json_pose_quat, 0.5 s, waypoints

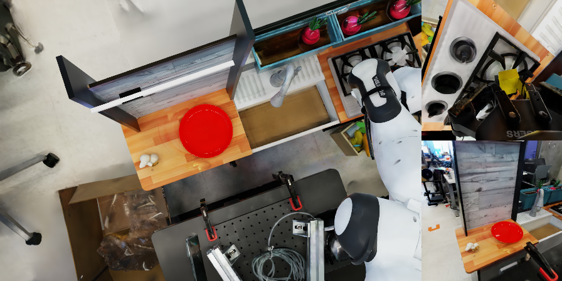R 601 -484 167, 36 -6 -93, 78 56 27, 37. Camera 494 77 1248, 4 -2 -100, -30 -95 0
{"arm": {"position": [0.601, -0.484, 0.167], "rotation": [0.175, 0.463, 0.867, 0.060], "gripper": 0.037}}

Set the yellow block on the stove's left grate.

{"arm": {"position": [0.606, -0.487, 0.161], "rotation": [0.182, 0.464, 0.865, 0.062], "gripper": 0.001}}
